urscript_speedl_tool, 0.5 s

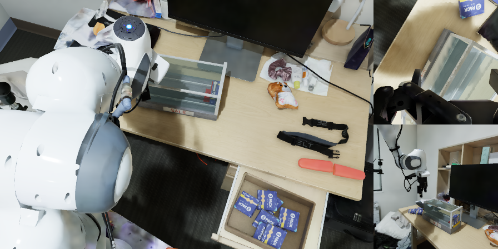R -145 873 562, -7 97 22, -28 -23 93, 88. Camera 1122, 0 90 43, 100 0 0

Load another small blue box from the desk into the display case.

speedl(in_tool([0.072, 0.051, 0.082, 0.01, -0.22, -0.15]), a=5)
rq_move(0)
